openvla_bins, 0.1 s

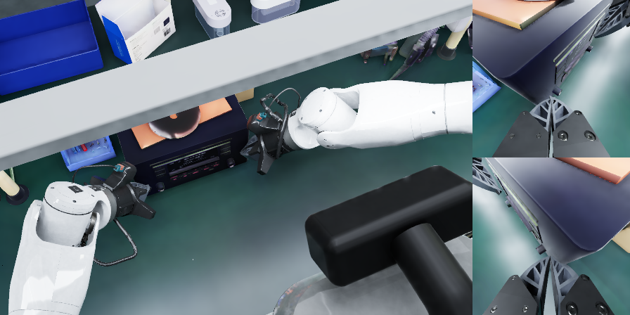R 24 -9 1020, -61 24 75, 25 -85 47, 0. L -194 69 972, 33 -12 94, 86 45 -24, 0. Camera 951, 0 -49 -87

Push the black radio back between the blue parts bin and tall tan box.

126 126 130 128 128 128 0 127 126 130 128 128 128 1
